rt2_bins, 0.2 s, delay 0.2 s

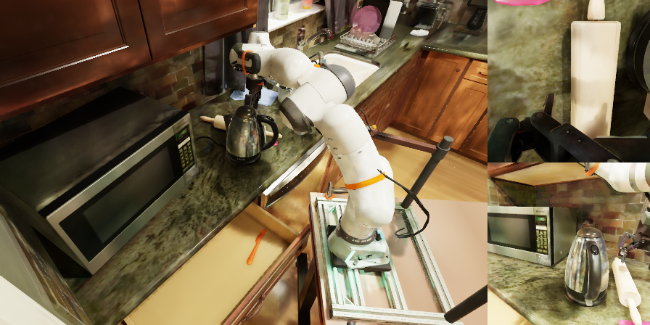R 401 -512 117, 5 16 -99, 29 94 17, 88. Camera 344 591 843, 6 -72 -69, -100 -9 0

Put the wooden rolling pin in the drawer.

0 128 128 128 128 128 128 0
